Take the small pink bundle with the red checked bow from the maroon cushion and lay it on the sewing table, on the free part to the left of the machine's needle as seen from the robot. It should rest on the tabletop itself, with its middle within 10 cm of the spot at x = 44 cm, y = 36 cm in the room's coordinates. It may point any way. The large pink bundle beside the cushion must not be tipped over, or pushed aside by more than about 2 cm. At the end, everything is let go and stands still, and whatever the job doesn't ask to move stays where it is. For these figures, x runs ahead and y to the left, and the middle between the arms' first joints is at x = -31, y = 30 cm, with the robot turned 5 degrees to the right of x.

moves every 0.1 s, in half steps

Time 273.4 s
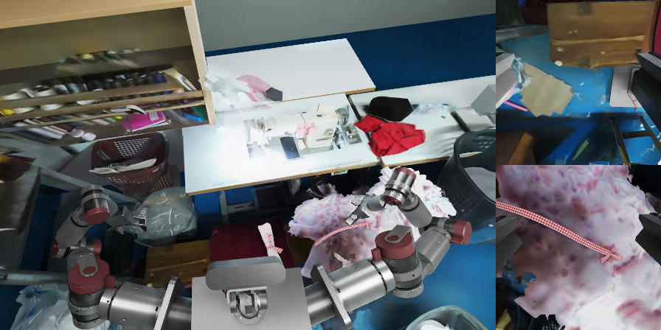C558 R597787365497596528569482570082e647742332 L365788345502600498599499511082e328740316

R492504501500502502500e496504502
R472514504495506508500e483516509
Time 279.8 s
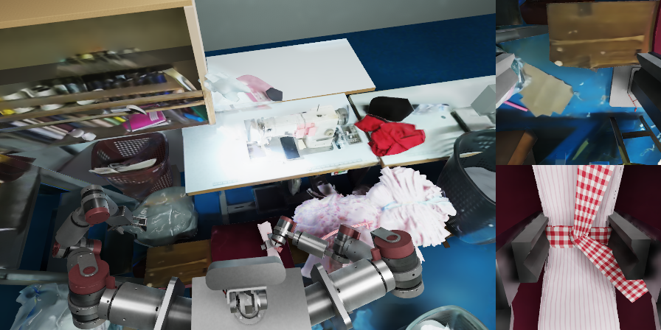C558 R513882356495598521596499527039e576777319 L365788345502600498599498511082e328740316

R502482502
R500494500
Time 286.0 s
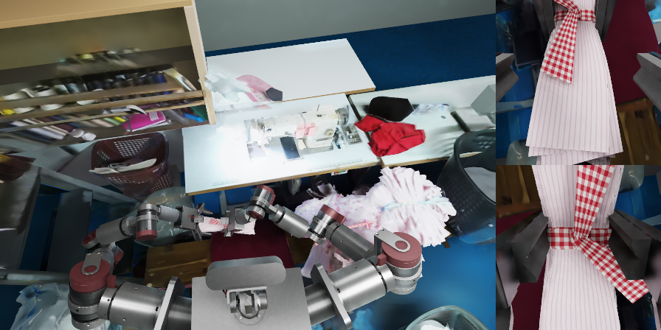C558 R456808359458589520501479598040e550756332 L446797357550585516498520402082e348750324

L502514504
L502516504
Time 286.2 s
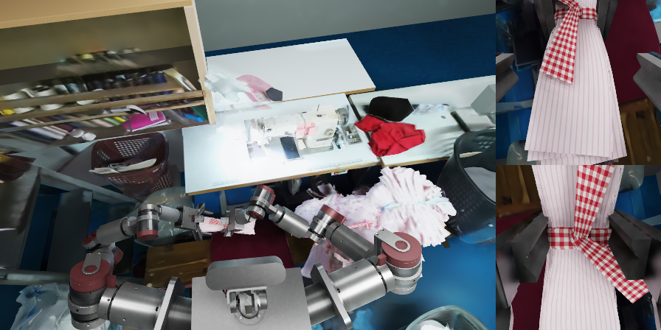C558 R456808359458589520501479598040e550756332 L446799357550585516498520402082e348751323

L502514502
L500512500e507514491
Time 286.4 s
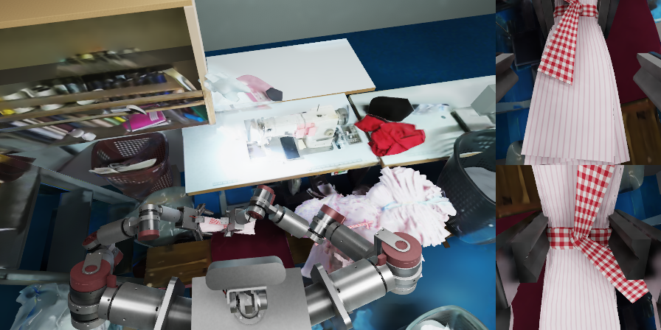C558 R456808359458589520501479598040e550756332 L446800357550585516498520402082e348751323

L500510502e507516491
L502510500
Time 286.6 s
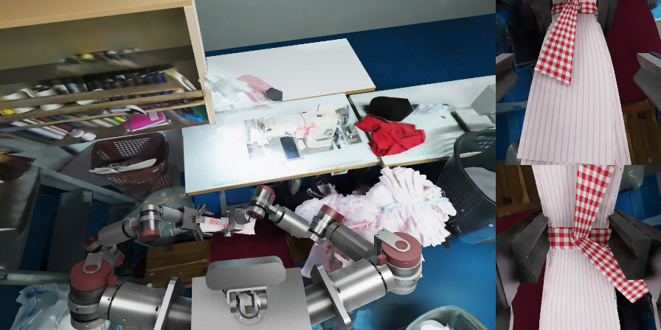C558 R456808359458589520501479598040e550756332 L446801357550585516497520402082e349753322

L502510500
L500508502
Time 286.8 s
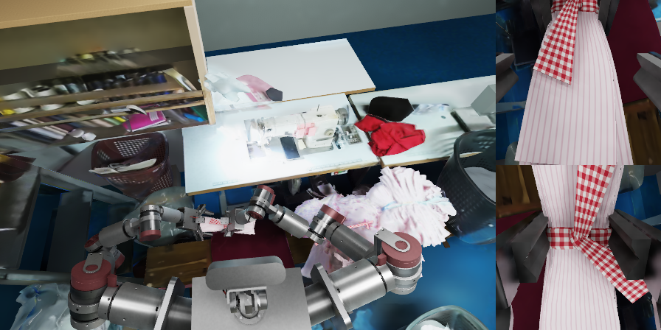C558 R456808359458589520501479598040e550756332 L446802358550585516498520402082e349753322

L500506502
L500508500
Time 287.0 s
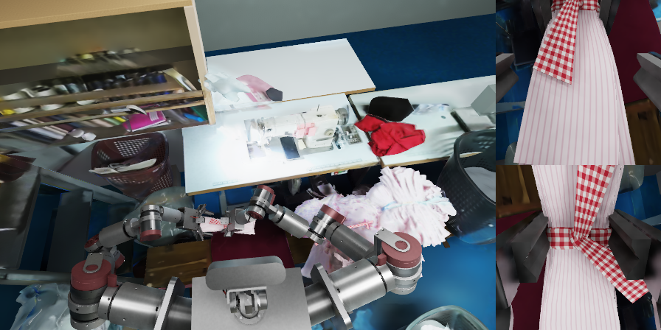C558 R456808359458589520501479598040e550756332 L447803358550585516498520402082e349754321

L502508500
L502506502
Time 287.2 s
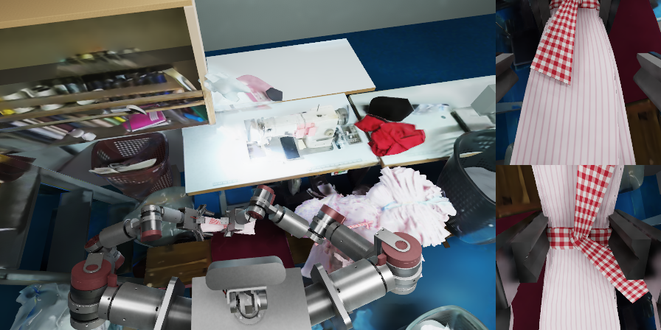C558 R456808359458589520501479598040e550756332 L447803358550585516498520402082e349754321

L500504502
L500504500
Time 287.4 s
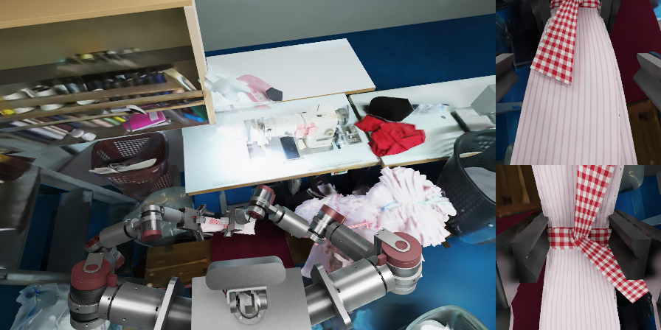C558 R456808359458589520501479598040e550756332 L447804358550585516498520402082e349754321

L500504500
L500506500
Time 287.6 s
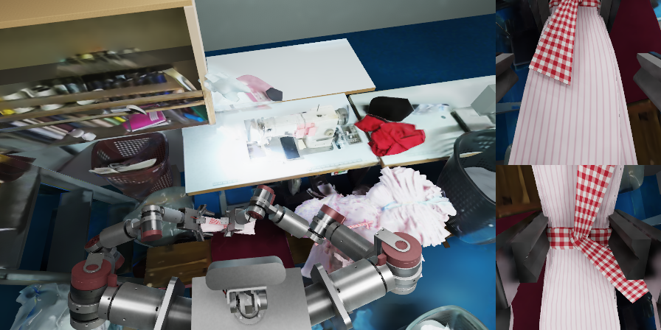C558 R456808359458589520501479598040e550756332 L447804358550585516498520402082e349754321

L500506502
L500504502
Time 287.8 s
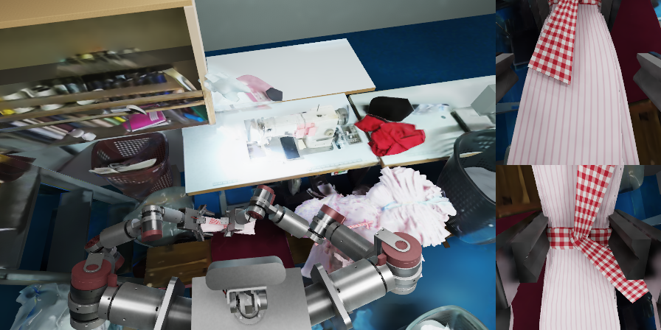C558 R456808359458589520501479598040e550756332 L447805358550585516498520402082e349755320

L500504500e506510495
L502506500e508510495
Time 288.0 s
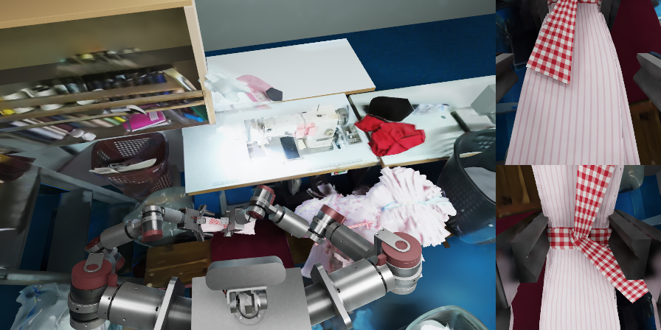C558 R456808359458589520501479598040e550756332 L447805358550585516497520402082e349755320

L502506500
hold
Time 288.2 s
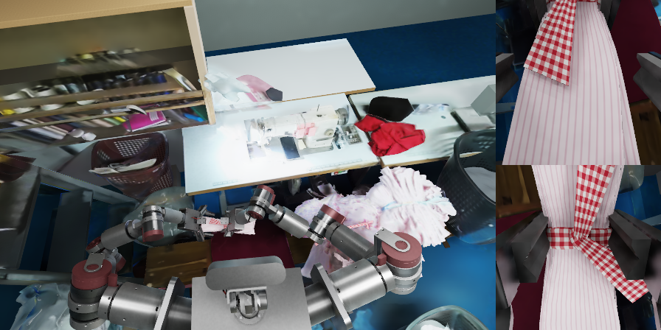C558 R456808359458589520501479598040e550756332 L447806358550585516498520402082e350756320

L500502500500502500460
L500500500500502500460
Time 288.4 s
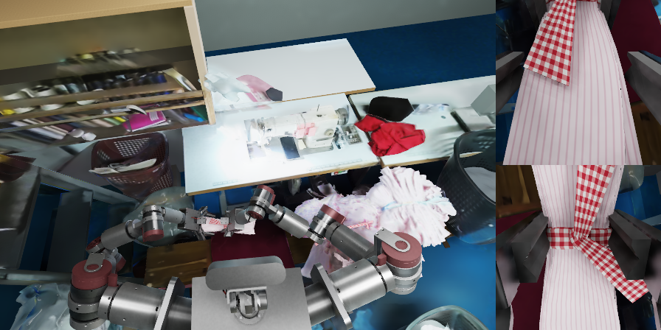C558 R456808358458589519501479598040e550756332 L447806358550585516497520402063e350756320

L500500500500500500460
L500500500500500500460
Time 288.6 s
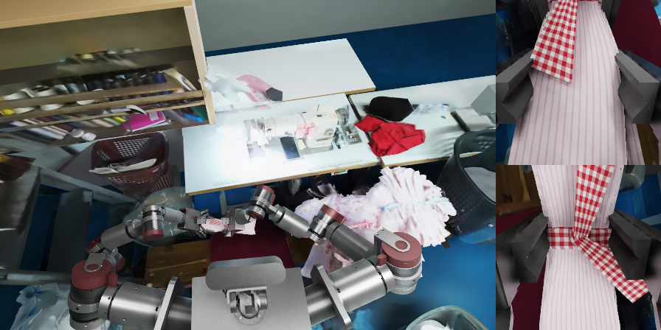C558 R457809358459589519501479598040e550756332 L447806358550585516497520402049e350756320

L500500500500500500460
L500500500500500500460
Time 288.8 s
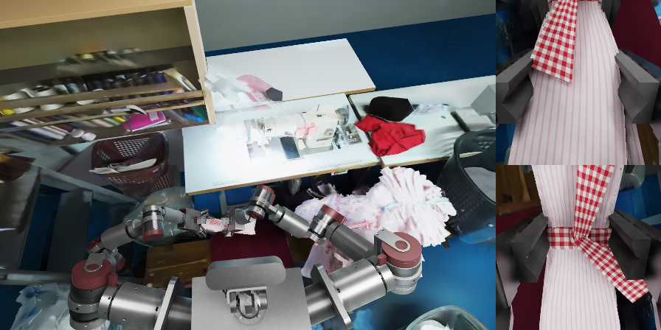C558 R457809358459589519501479598040e550756332 L447806358550585516497520402049e350756320

L500500500500500500460
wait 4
R500500500500500500521
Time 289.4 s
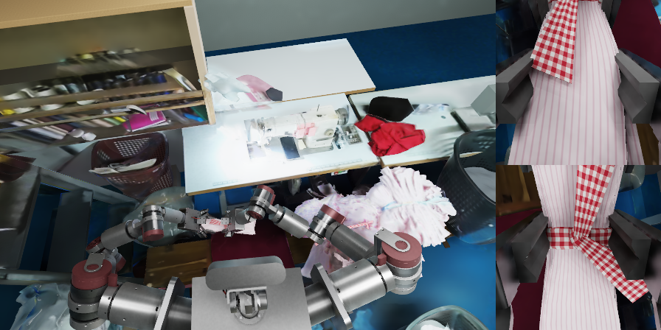C558 R457809359459589519501479598040e550756332 L447806358550585516497520402049e350756320

R500500500500500500521
R500500500500500500518
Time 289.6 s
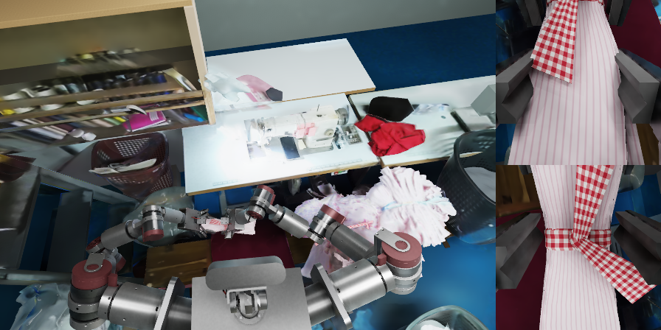C558 R456808359458589520501479598057e550756332 L447806358550585516497520402049e350756320

hold
hold
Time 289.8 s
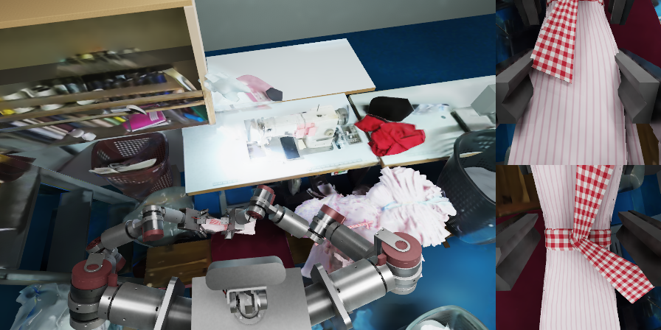C558 R456808359458589520501479598059e550756332 L447806358550585516497520402049e350756320

hold
hold
R506488499500500500524
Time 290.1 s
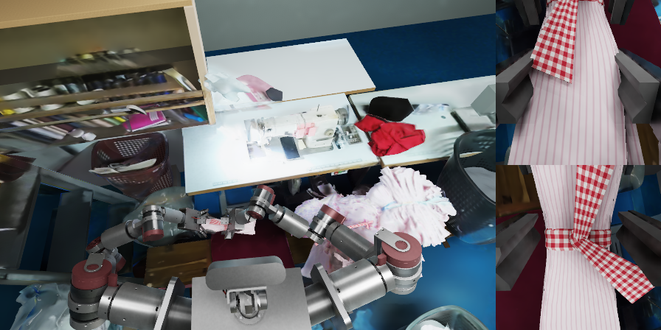C558 R456808358458589519501479598063e550756332 L447806358550585516497520402049e350756320

R510478495500500500524
R512476495500500500515
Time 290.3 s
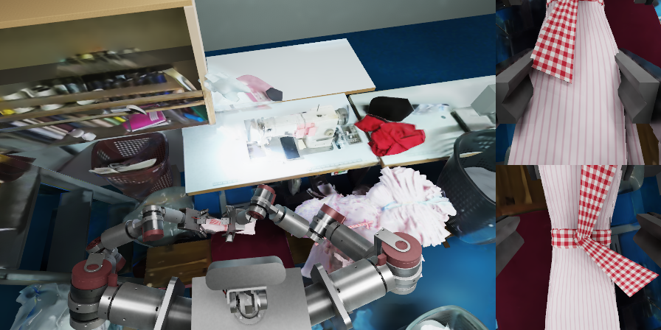C558 R457806357458589519501479598079e550756332 L447806358550585516497520402049e350756320

R512476497
R512476497
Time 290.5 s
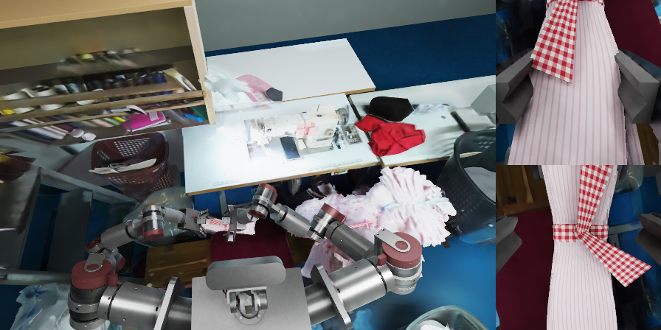C558 R458803357458589519501479598082e551756333 L447806358550585516497520402049e350756320

R512474497
R512474497
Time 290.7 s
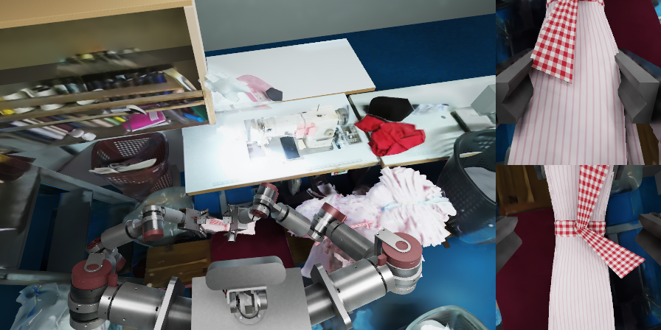C558 R460800356458589519501479598082e551755334 L447806358550585516497520402049e350756320

R512474497
R506486499e497502494
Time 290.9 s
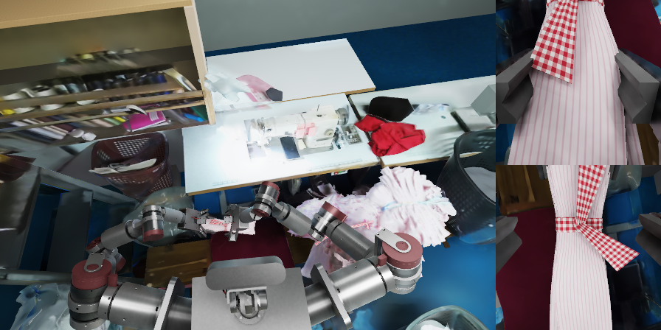C558 R461797356458588519501479598082e551755334 L447806358550585516497520402049e350756320

Re497504492
hold
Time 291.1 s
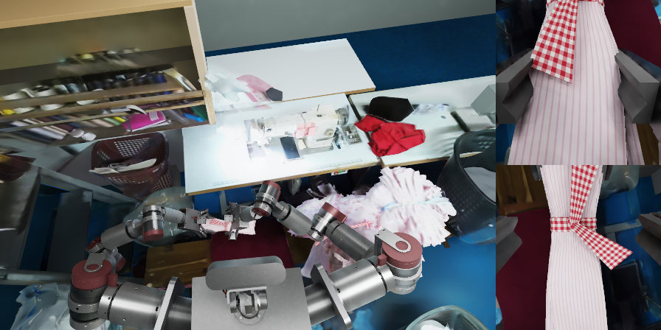C558 R461797357458588520502479598082e550755334 L447806358550585516497520402049e350756320

hold
hold
L501500508500496500490e502500502
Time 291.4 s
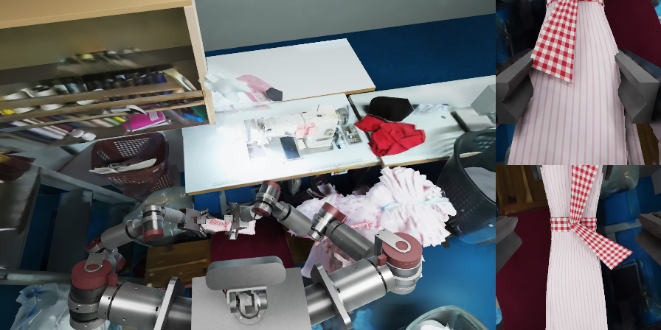C558 R461797357458588520502479598082e550755334 L447806358550585516497520402049e350756320

L505500533500488498490e510500505
L508498565499478494490e517502510
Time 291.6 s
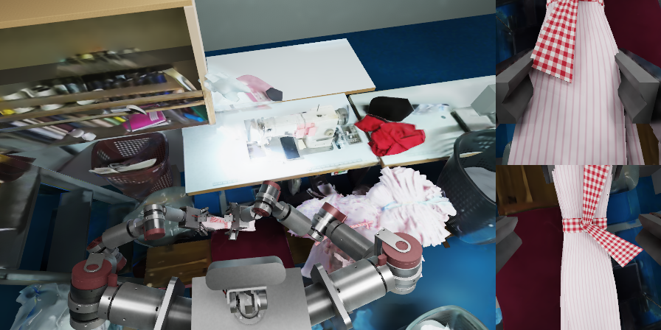C558 R461797357458588520502479598082e550755334 L447807363549585518504519402049e351756320

L510496595499466492490e525500514
L508494617499458490490e530500519
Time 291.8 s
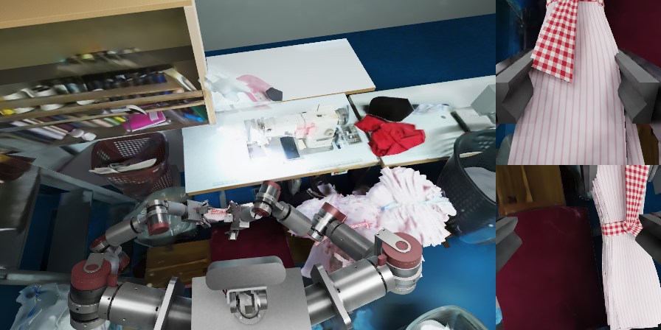C558 R461797357458588520502479598082e550755334 L448806374549584525519518403049e354756322

L503494633499454490490e536500521
L496496642499448488490e542498522
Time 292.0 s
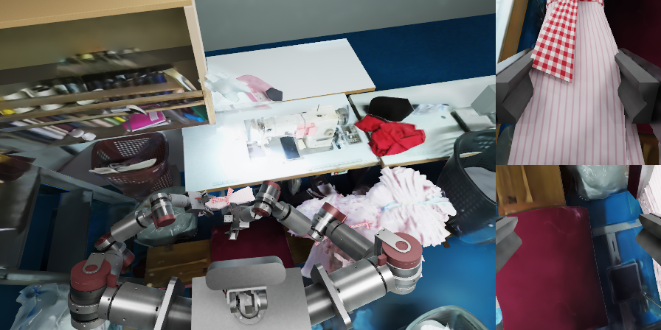C558 R461797357458588520502479598082e550755334 L448806389547582533537516409049e358756324

L491496646499446486490e546496522
L482498643499446486490e548494522
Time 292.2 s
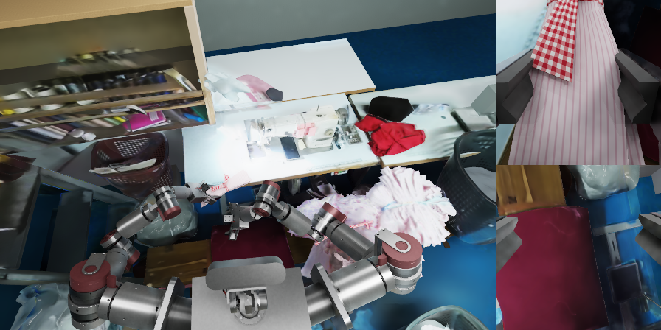C558 R461797357458588520502479598082e550755334 L446806405543580542557513419049e362756326

L476500636499446486490e550492522
L471502624499450486490e550490520
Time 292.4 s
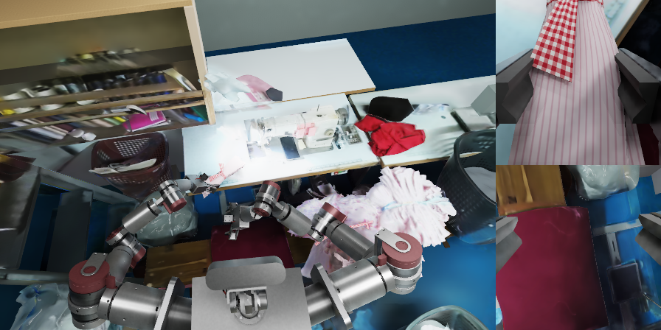C558 R461797357458588520502479598082e550755334 L443807416539578549569510429049e366755328

L468504612499454488490e548490520
L468508596501458490490e547488518
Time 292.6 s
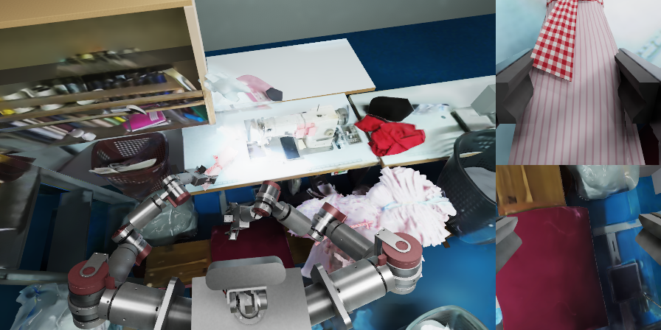C558 R461797357458588520502479598082e550755334 L439807428533577555582506443049e371754330

L471508578501464492490e543490514
L475506562501470492490e537490511
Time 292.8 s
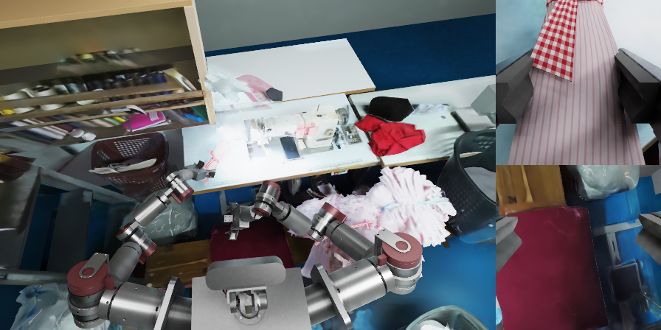C558 R461797357458588520502479598082e550755334 L435809438526575560590502457049e376753332

L480506546501476494490e529490509
L483506531500484496490e522492506
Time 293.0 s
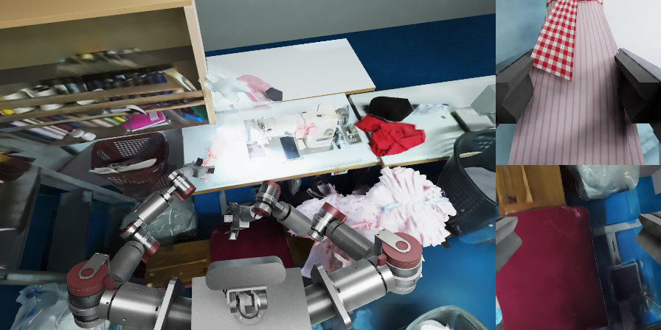C558 R461797357458588520502479598082e550755334 L433809442523575562594500465049e379752333

L492502517500490498490e514496503
L499500506e506498503
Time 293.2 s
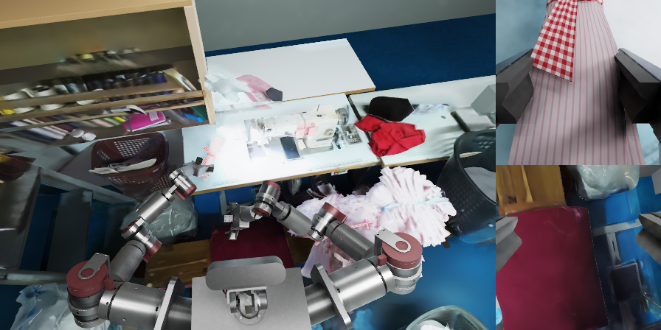C558 R461797357458588520502479598082e550755334 L432810444522575563595499468049e380752333

L502498502
hold
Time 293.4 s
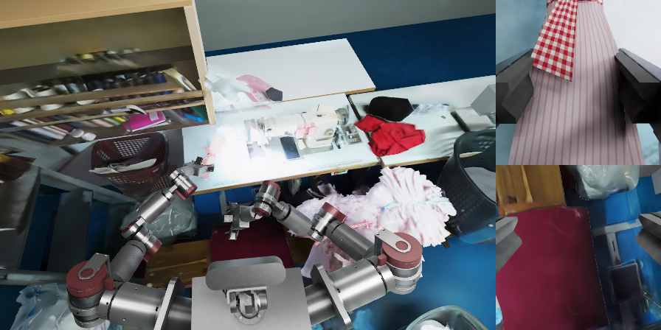C558 R461797357458588520502479598082e550755334 L432809444521575563595500468049e381751333

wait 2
L502506500
L502512500
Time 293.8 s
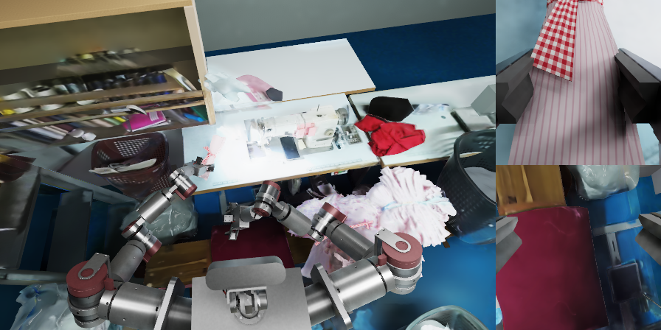C558 R461797357458588520502479598082e550755334 L432810444522575563595499468049e381751333

L500514500
L500514500
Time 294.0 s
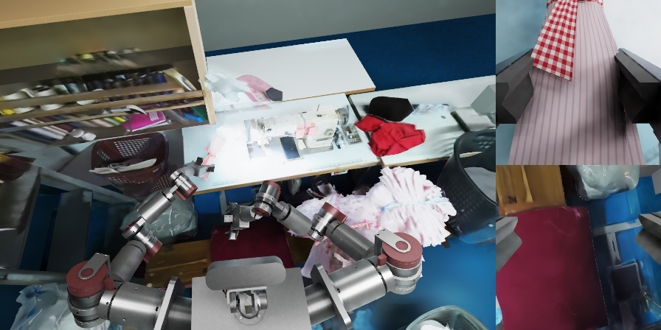C558 R461797357458588520502479598082e550755334 L432811444522575563595499468049e381752333

L500510500
L500510498
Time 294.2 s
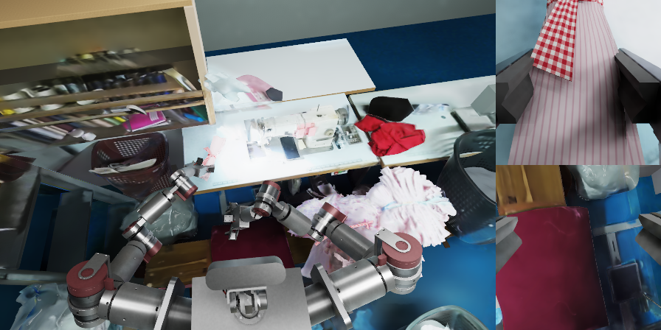C558 R461797357458588520502479598082e550755334 L432812444522575563595499468049e381752333

L500510498
L500510500
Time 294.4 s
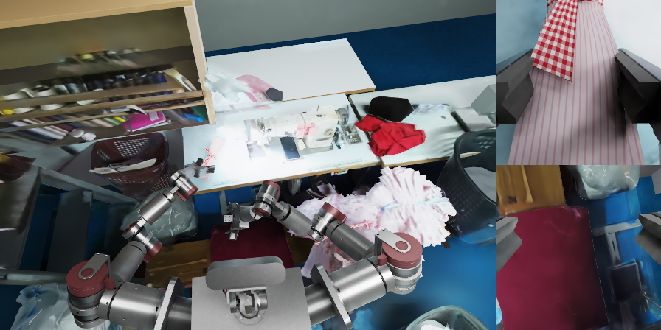C558 R461797357458588520502479598082e550755334 L432813444522575563595499468049e381752332

L500508500
L502506498
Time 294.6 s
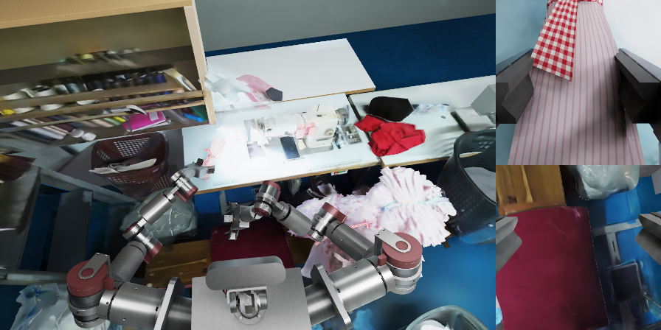C558 R461797357458588520502479598082e550755334 L432814444522575563595499468049e382752332

L500506500
L500506500
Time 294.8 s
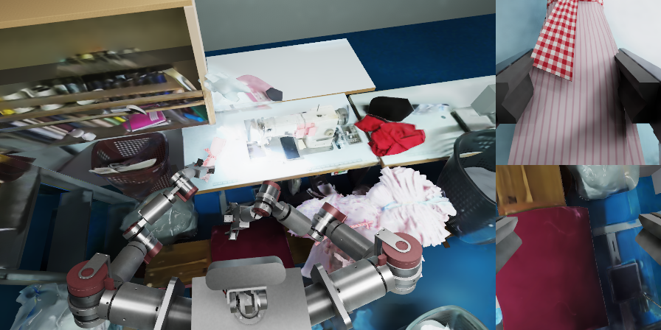C558 R461797357458588520502479598082e550755334 L432814444522575563595499468049e382752332

L500506500
L500506500
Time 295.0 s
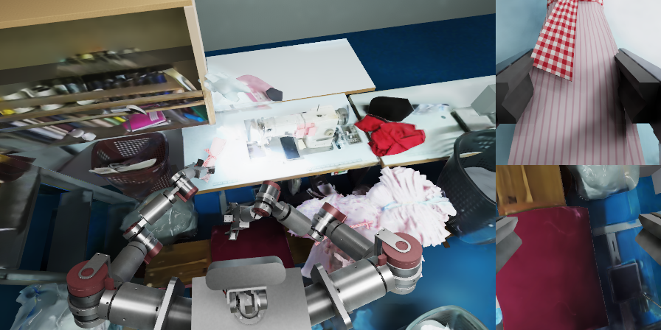C558 R461797357458588520502479598082e550755334 L433815444522575563595499468049e382752332

L500506500
L500506498
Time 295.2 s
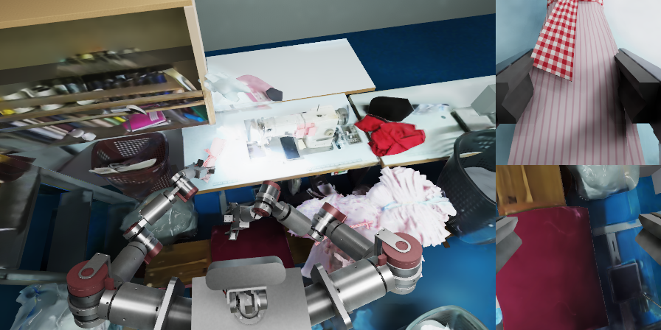C558 R461797357458588520502479598082e550755334 L432816444522575563595499468049e382753332

L502504498
L502506500502502500490
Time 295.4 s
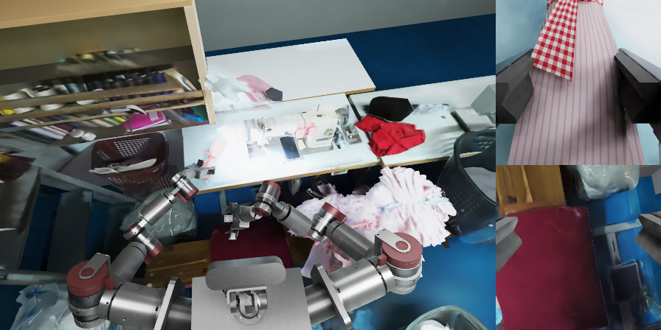C558 R461797357458588520502479598082e550755334 L433816444522574563595499468049e382753332

L500506500
L498506498
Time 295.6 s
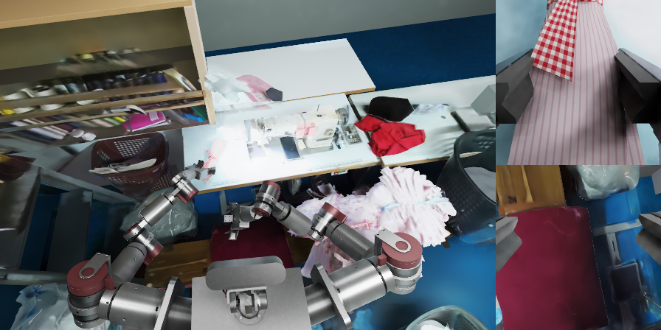C558 R461797357458588520502479598082e550755334 L433817444522574563595499468049e382753331

L498506500
L500504500
